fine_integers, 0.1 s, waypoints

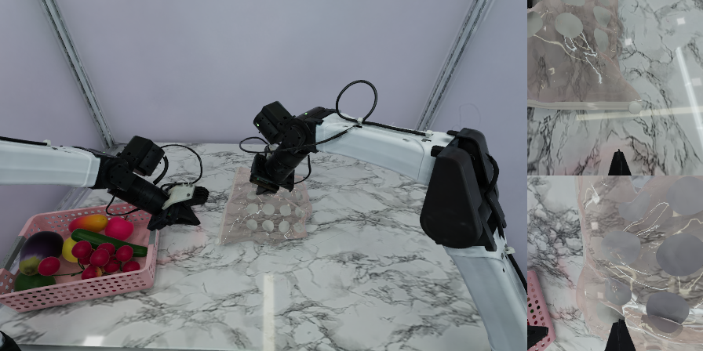R 386 7 120, 21 41 -88, -2 -90 -43, 0. L 309 158 88, 6 -68 -73, -99 4 -12, 0. Camera -89 2 574, 76 -1 -65, 0 -100 2
38636,723,11978,-26877,929,-2837,0,30882,15844,8768,17303,-18975,8101,0

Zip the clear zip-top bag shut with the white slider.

38076,-611,9357,-27721,1272,-2345,0,29456,13988,6855,17241,-19014,8924,0
